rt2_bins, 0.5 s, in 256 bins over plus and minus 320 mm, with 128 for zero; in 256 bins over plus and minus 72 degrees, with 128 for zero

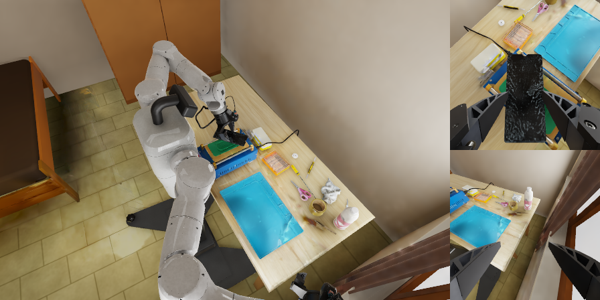R 211 -621 254, 63 32 -71, 45 -89 0, 89. L 289 91 175, 22 -26 -94, -74 -67 1, 72. Camera -88 -580 1108, 27 52 -81, 89 -46 0

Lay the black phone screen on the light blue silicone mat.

0 128 128 128 128 128 128 1 117 70 126 127 128 88 96
